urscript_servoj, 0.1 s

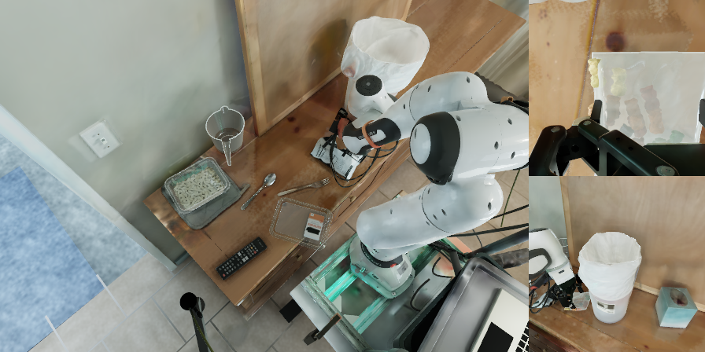R joints -30 -8 -6 -159 -33 161 67, 351 -250 38, 9 -24 -97, 95 30 2, 87. Camera 9 447 1073, 36 -28 -89, -64 -76 -2
servoj([-0.5238, -0.1420, -0.1083, -2.7779, -0.5697, 2.8029, 1.1667])
rq_move(1)

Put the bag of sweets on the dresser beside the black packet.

servoj([-0.5348, -0.0906, -0.1140, -2.7613, -0.5933, 2.8556, 1.1827])
